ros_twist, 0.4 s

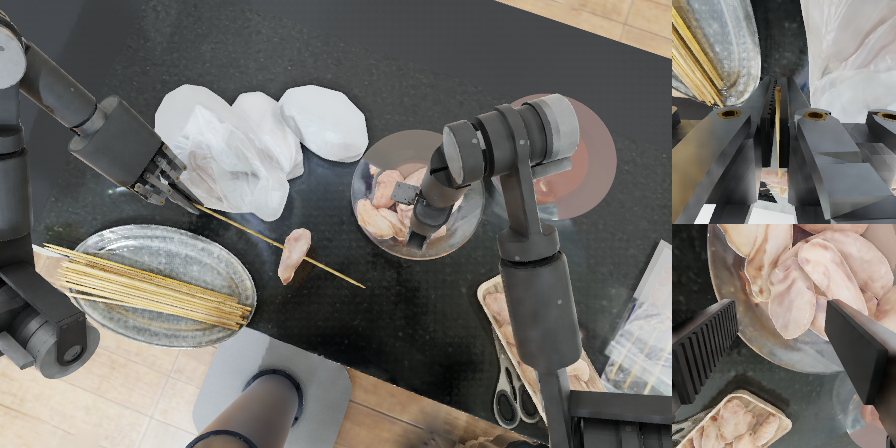R 548 -170 98, 4 -7 -100, 100 -3 4, 55. L 441 180 110, -19 -50 -84, 98 -9 -16, 3. Camera 371 -88 832, 16 6 -99, 35 -94 0

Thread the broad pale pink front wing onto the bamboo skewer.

right_twist: {linear: {x: 0.017, y: -0.026, z: -0.007}, angular: {x: -0.01, y: -0.02, z: -0.23}}
right_gripper: {position: 0.060}
left_twist: {linear: {x: 0.000, y: 0.000, z: 0.000}, angular: {x: 0.00, y: 0.00, z: 0.00}}
left_gripper: {position: 0.000}
